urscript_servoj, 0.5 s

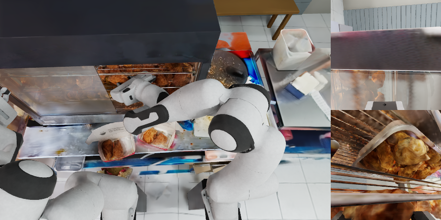R joints 6 17 44 -134 16 214 -150, 471 196 340, 65 63 -42, -65 75 11, 46. L joints -12 -21 70 -133 -81 125 80, 379 658 419, 98 -17 -14, 14 -3 99, 0. Camera -82 33 1100, 46 -2 -89, -4 -100 1
servoj([0.0997, 0.2973, 0.7686, -2.3395, 0.2842, 3.7324, -2.6261]) # right
rq_move(103) # right
servoj([-0.2032, -0.3704, 1.2169, -2.3186, -1.4058, 2.1832, 1.3925]) # left
rq_move(255) # left

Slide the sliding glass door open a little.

servoj([0.2826, 0.1474, 0.6362, -2.4078, 0.4635, 3.7160, -2.6158]) # right
rq_move(114) # right
servoj([-0.2337, -0.3459, 1.2353, -2.3013, -1.4283, 2.1778, 1.3949]) # left
